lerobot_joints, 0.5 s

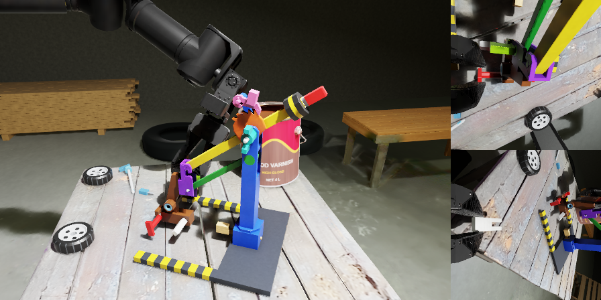R joints 101 -83 -14 -124 -27 -34 -28, 169 -234 42, 69 48 -54, 57 -82 -1, 22. L joints 85 165 52 -55 53 3 -82, 441 78 84, -53 -22 -82, -81 42 40, 22. Camera 424 -588 467, 16 90 -41, 99 -17 0
{"right_j1.pos": 100.9, "right_j2.pos": -83.3, "right_j3.pos": -13.5, "right_j4.pos": -123.5, "right_j5.pos": -26.7, "right_j6.pos": -34.3, "right_j7.pos": -28.0, "right_grip.pos": 23, "left_j1.pos": 85.5, "left_j2.pos": 165.2, "left_j3.pos": 51.5, "left_j4.pos": -54.5, "left_j5.pos": 53.0, "left_j6.pos": 2.9, "left_j7.pos": -81.5, "left_grip.pos": 23}

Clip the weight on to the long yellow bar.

{"right_j1.pos": 101.7, "right_j2.pos": -77.7, "right_j3.pos": -17.1, "right_j4.pos": -126.2, "right_j5.pos": -26.0, "right_j6.pos": -33.0, "right_j7.pos": -25.2, "right_grip.pos": 0, "left_j1.pos": 85.5, "left_j2.pos": 165.2, "left_j3.pos": 51.5, "left_j4.pos": -54.5, "left_j5.pos": 53.0, "left_j6.pos": 2.9, "left_j7.pos": -81.5, "left_grip.pos": 24}
